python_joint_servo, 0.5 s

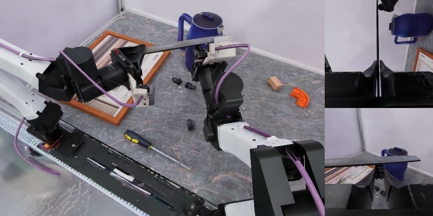R joints 39 75 31 61 0 0, 318 -44 279, 74 61 28, 63 -77 0, 19. L joints -75 58 34 25 -51 91, 221 75 301, 91 -41 0, 1 0 -100, 5. Camera -205 -227 716, 54 31 -78, 50 -87 0
right.servo_j([0.677, 1.313, 0.535, 1.058, 0.001, -0.001])
right.gripper.move(0.019)
left.servo_j([-1.314, 1.009, 0.593, 0.431, -0.899, 1.596])
left.gripper.move(0.005)

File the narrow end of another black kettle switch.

right.servo_j([0.672, 1.309, 0.542, 1.063, -0.013, -0.001])
right.gripper.move(0.000)
left.servo_j([-1.315, 1.011, 0.595, 0.430, -0.898, 1.592])
left.gripper.move(0.000)
